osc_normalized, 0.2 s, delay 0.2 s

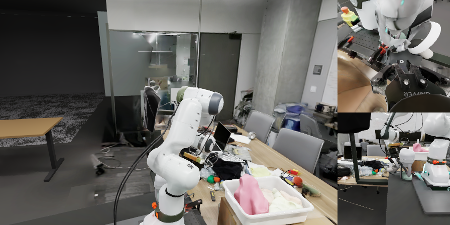R 174 262 273, -63 -33 -71, -45 90 -2, 27. Camera -202 -659 1029, 26 92 -28, 96 -27 0

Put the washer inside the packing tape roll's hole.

[0.000, -0.003, 0.001, 0.000, 0.000, 0.000, 0.36]
